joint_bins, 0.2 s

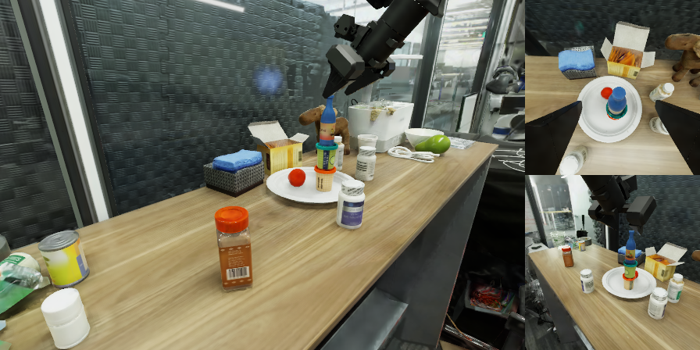R joints 3 116 119 -52 0 1, 535 29 231, 65 3 -76, 4 -100 -1, 86. Camera 214 554 277, 68 -64 -36, -69 -72 -2

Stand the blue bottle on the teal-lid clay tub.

128 128 135 121 128 128 254
